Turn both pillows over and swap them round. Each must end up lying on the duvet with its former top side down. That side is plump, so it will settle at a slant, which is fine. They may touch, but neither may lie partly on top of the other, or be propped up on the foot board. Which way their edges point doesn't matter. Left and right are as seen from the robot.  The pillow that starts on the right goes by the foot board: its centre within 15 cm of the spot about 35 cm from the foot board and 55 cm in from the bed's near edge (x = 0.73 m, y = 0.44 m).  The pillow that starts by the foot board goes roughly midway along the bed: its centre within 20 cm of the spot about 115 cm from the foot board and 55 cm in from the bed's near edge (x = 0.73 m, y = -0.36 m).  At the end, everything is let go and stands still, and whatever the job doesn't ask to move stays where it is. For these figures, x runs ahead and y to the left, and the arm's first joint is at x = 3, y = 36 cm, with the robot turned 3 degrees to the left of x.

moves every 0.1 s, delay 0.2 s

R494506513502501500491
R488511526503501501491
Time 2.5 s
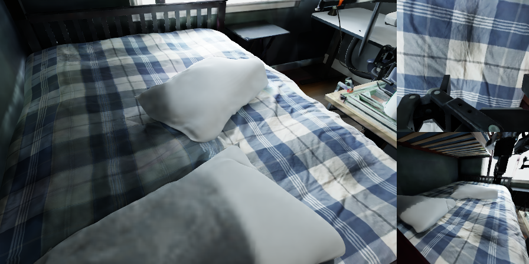C543 R654594405504599489554488417087e753497468

R483516538505502502492
R484514532504501502500
R483515534504501502491
R481515535504500502491
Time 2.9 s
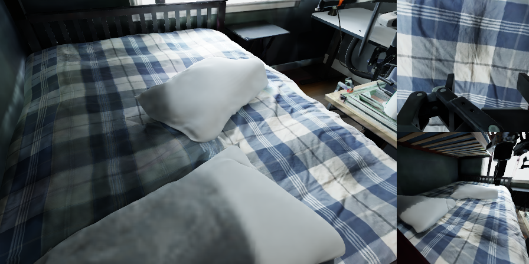C543 R651597411504600492553491415078e753497468

R479517541504500503491
R483514532503500502500
R483514534504500502491
R482515536505500502491
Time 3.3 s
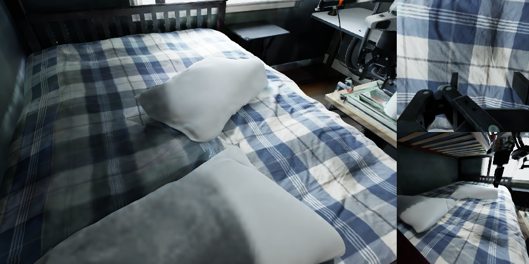C543 R647601421503600495551495414069e751497466

R479517541505500503492
R484514532504500502500
R483515534504500502491
R482515536504500502491
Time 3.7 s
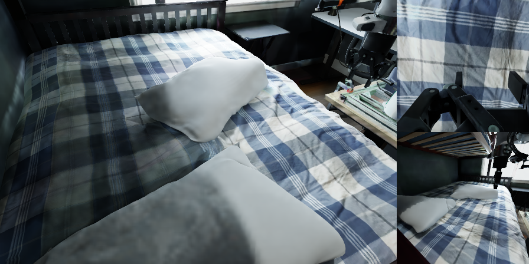C543 R642606431501600500549499413060e749496464

R479517541505500503491
R484514533504500502500
R484515534504500502491
R482515536504500502491
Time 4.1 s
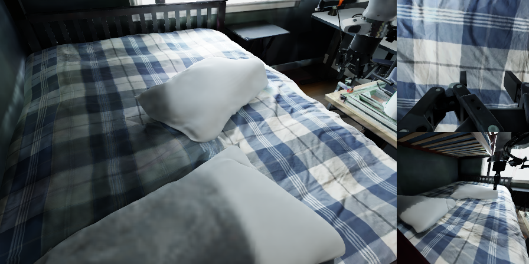C543 R638610441500600503548503412050e745495463

R479517542505500502492
R483513534504499502500
R482514535505499501491
R480514536505500502491
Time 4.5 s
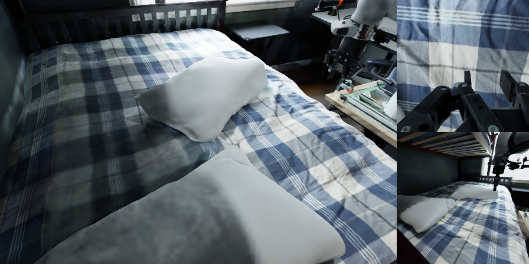C543 R634614450498600507546507411041e740494461

R476515541506500502491
R480511534504500501500
R480513535504500501491
R478514538505500502491
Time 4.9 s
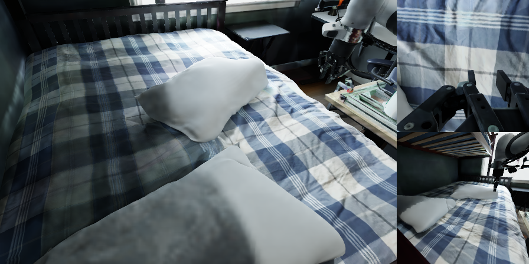C543 R630619460497599511544512411032e735494460

R476516543506500502493
R481513534505500501500
R481515535504500501494
R479516537505500501494
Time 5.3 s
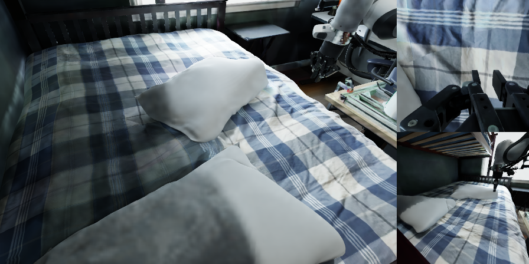C543 R625623470496599515543516411022e728494460

R477518543505500502494
R481514535504499501500
R481517535504499501500
R481518537505499501500
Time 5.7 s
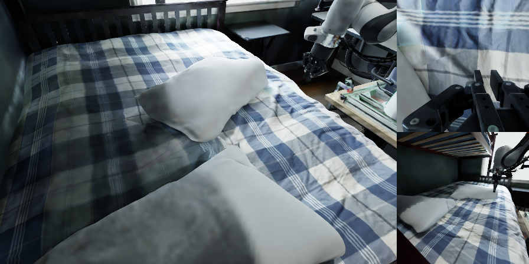C543 R621628479495598519541519411017e720495459

R479521542505499501500
R483517534504499501500
R482519536504499501493
R481520537505499501493
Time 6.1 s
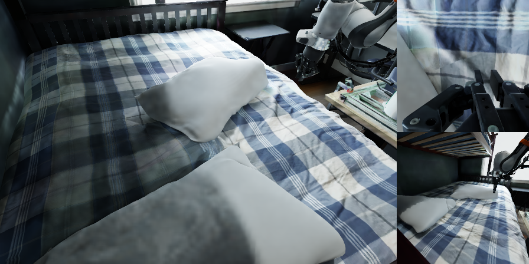C543 R617633488495597522539522411017e711496460

R479522542505500501494
R483517534504499501500
R482519536504499501500
R481520538505499501500
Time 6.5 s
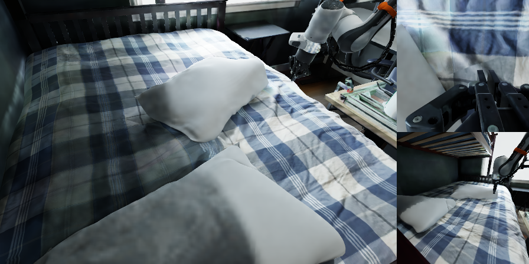C543 R614639497494597525538525411009e703499460

R480522543505499501500
R483518535504499501500
R483520536504499501493
R482521538505499501493
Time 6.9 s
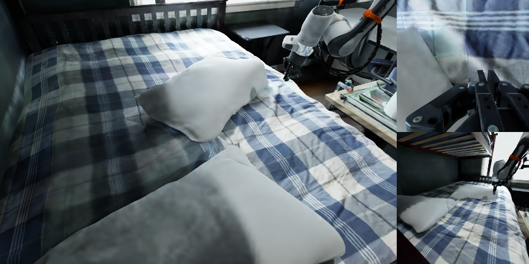C543 R610645506494596528536529411009e694503461

R481521540505499501495
R483518535504499501500
R484517532504499501500
R485514528503498501500
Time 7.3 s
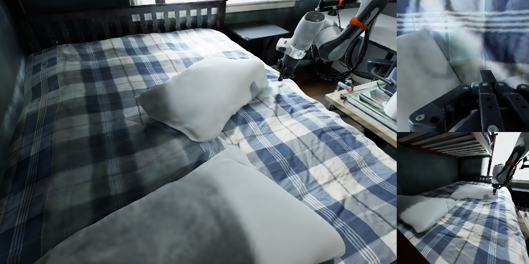C543 R607650516493595531535532412002e686508463

R486512525503498501490
R487510523503498501497
R489508520
R490507517
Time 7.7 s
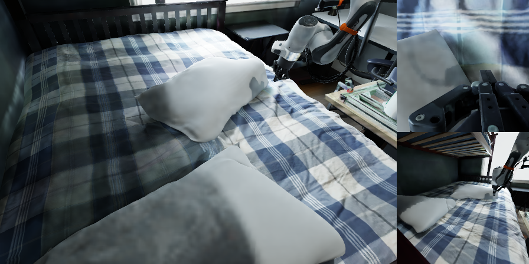C543 R604655522493594534534534412001e680513465

R491505516
R492505515502499501500
R492505514
R492505513
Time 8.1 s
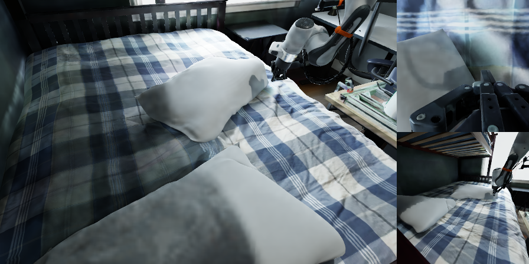C543 R602657526493593535534535413000e677516466

R493503511
R494502509
R495500507
R496500506
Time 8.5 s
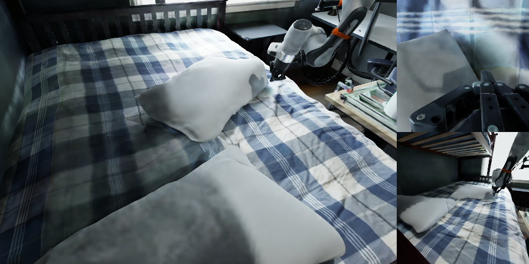C543 R601659528493593536534536413000e676517466

R496499505
R496500505
R497500504
R498500503
hold
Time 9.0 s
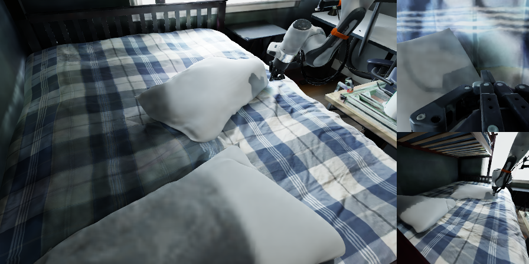C543 R601658529492593536534537413000e675518466

hold
hold
hold
hold
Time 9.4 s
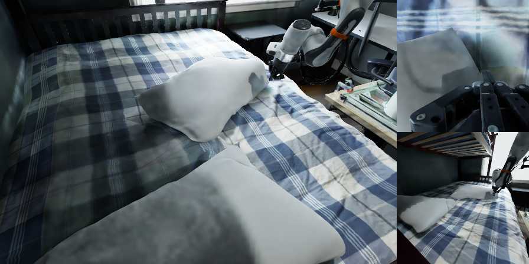C543 R600658530492593537535537414000e675518467

hold
R495507507
R490514516
R486518524
R485520528
R484518530
R484515529
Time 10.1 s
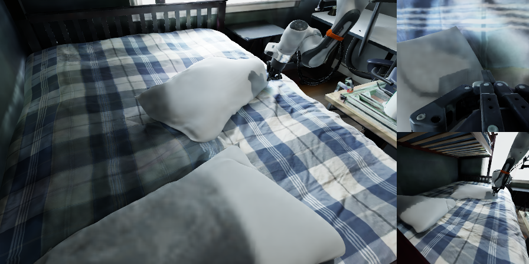C543 R598661534492593536534537414000e673521469

R485513533502498499500
R486514537503496498500
R486514543506494497500
R485514547507492496500
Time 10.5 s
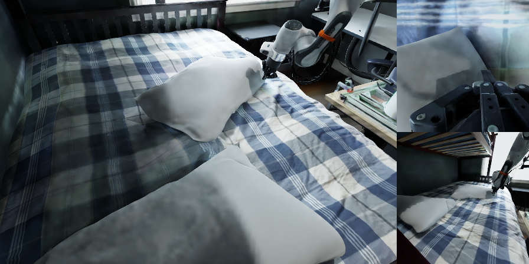C543 R594662541490593536536537414000e671525474

R483514551509489495500
R482514554511487495500
R486514546510489495500
R485514547511489495500
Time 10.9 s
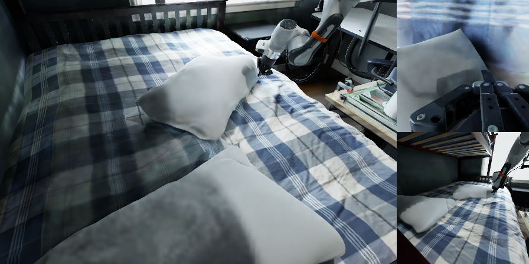C543 R589662552488591540543541420000e668530478

R482513548511488495500
R484513543510489496500
R481513545511489496500
R478513547511488495500
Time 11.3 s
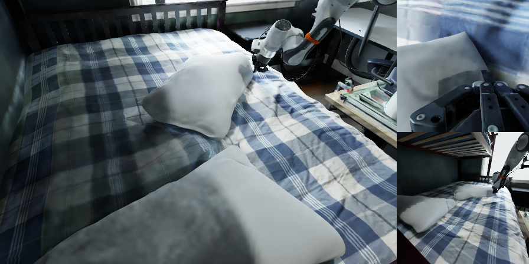C543 R584662562486588546553546429000e666536481

R481513542510490496500
R478514543511489495500
R475514545512488495500
R477514539511490495500
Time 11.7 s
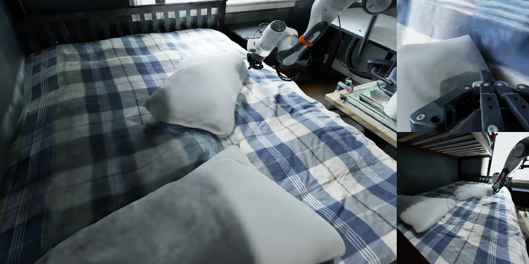C543 R578662573483584551561550439000e664543485

R474514540511490495500
R472514541512489494500
R477514534510491495500
R475515534510491495500
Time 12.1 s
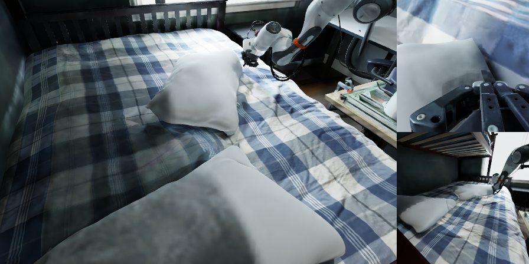C543 R571662583479580557569553450000e662551489

R473514535511490494500
R470514536511490494500
R468515535511490494500
R478509517509492495500
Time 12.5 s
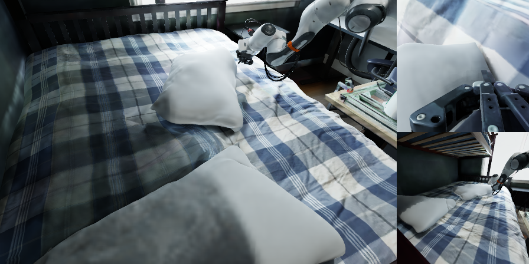C543 R564662592476575561575554462000e662561493

R488503499507494495500
R496493481506494494514
R499481469506493492508
R501469457506491491516
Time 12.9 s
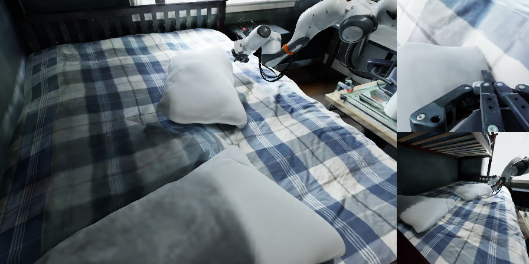C543 R559662598474572565580554473001e662569496

R504457448506490490506
R509462459504494492507
R515472473502498495500
R518484486
